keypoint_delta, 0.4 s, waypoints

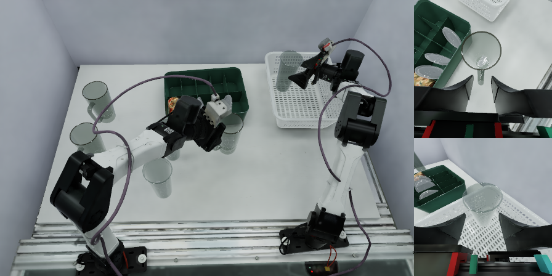R 349 799 817, -80 11 60, 60 2 80, 87. L 30 787 510, 67 57 47, 58 -1 -82, 46. Camera 928, 0 84 54, 100 -1 0

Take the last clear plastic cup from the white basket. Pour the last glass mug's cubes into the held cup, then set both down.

R481502516499501502507499507 L509513507501502500494501506
